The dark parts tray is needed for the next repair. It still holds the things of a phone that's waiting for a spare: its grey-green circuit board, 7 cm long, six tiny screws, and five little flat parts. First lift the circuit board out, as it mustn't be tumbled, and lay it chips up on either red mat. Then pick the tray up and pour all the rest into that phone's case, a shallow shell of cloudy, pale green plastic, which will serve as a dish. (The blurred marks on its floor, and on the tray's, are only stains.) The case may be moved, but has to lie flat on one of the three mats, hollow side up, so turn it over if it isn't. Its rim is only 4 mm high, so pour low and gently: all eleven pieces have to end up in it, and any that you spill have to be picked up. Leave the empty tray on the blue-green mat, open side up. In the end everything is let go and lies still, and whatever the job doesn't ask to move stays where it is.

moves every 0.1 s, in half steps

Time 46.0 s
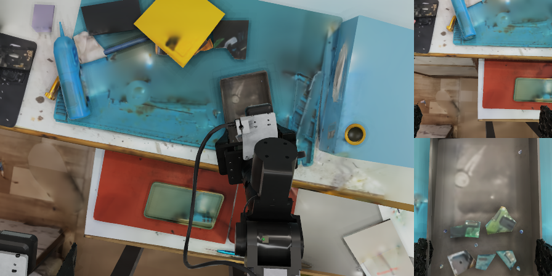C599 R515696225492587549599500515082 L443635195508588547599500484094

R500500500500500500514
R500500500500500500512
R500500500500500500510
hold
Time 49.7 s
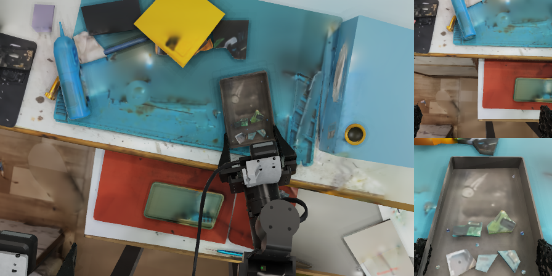C599 R514696224485551585598500517084 L443635195508588547599500484094

R500496502502500500487
R500496502500500498487
R500496502500500498487
R500490498498500498490
R501486496496502499490
R501476496
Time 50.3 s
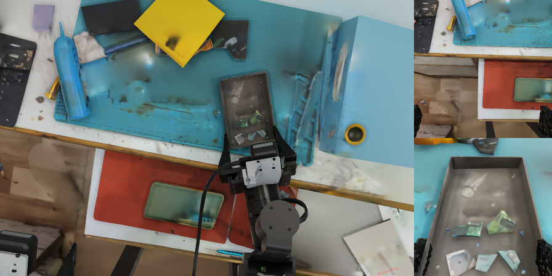C599 R514696224485552584598501517084 L443635195508588547599500484094

R502468498
R501454504500500500490
R502442512506500499490
R503444518508500499490
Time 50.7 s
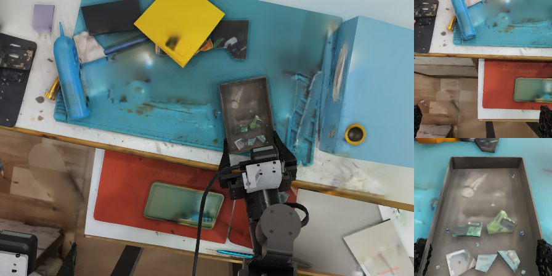C599 R514694222485554583598501517084 L443635195508588547599500484094

R503452520508500499490
R503462516508500499490
R502466514506500499490
R502466514506500499490
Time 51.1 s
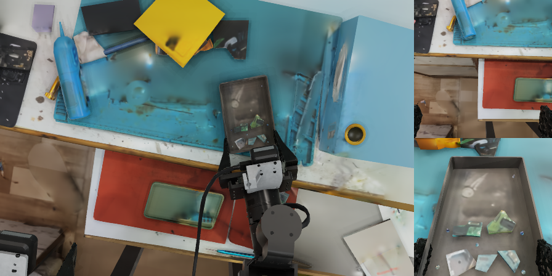C599 R514692222485553583598501517084 L443635195508588547599500484094

R503466516508500499490
R502468514508500499490
R502476510506500499490
R501488506
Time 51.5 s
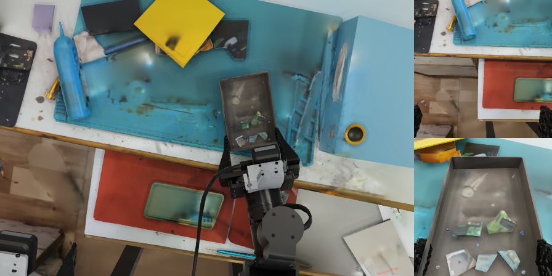C599 R514688224485551585598500517084 L443635195508588547599500484094

hold
hold
hold
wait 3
R497512480487508504490
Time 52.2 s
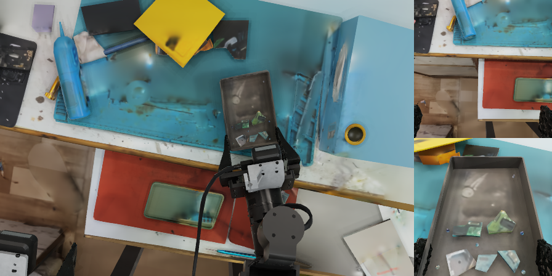C599 R514688224485551585599501517084 L443635195508588547599500484094

R491520461475516508490
R474510433462526515490
R456500414455532520490
R436486400452536527490
